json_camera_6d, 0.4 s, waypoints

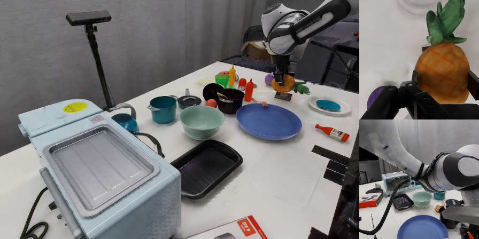R 496 -187 1001, 44 67 60, -53 73 -43, 66. Camera 498, -1 -84 -54
{"arm": {"position": [0.496, -0.187, 1.001], "rotation": [0.721, 0.131, -0.681, -0.534, 0.730, -0.425], "gripper": 0.066}}

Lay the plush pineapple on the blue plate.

{"arm": {"position": [0.394, -0.108, 0.855], "rotation": [0.531, 0.269, -0.804, -0.710, 0.659, -0.249], "gripper": 0.027}}
